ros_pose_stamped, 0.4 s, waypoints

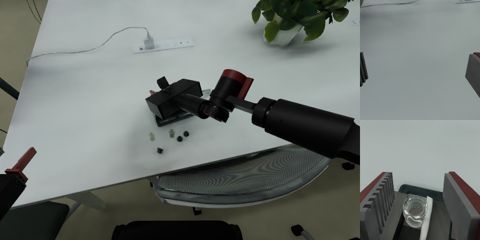R 635 78 79, 67 50 -55, 60 -80 0, 34. L 390 401 133, 93 -1 -37, -1 -100 -1, 70. Camera 249 14 533, 51 -2 -86, 0 -100 2
right_pose: {position: {x: 0.6347, y: 0.0775, z: 0.0792}, orientation: {x: -0.834, y: -0.278, z: -0.452, w: 0.149}}
right_gripper: {position: 0.0344}
left_pose: {position: {x: 0.3897, y: 0.4007, z: 0.1334}, orientation: {x: -0.827, y: 0.008, z: -0.563, w: 0.000}}
left_gripper: {position: 0.0700}

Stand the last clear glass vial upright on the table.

right_pose: {position: {x: 0.6306, y: 0.0773, z: 0.0762}, orientation: {x: -0.835, y: -0.278, z: -0.451, w: 0.150}}
right_gripper: {position: 0.0340}
left_pose: {position: {x: 0.3898, y: 0.4004, z: 0.1336}, orientation: {x: -0.826, y: 0.008, z: -0.563, w: -0.001}}
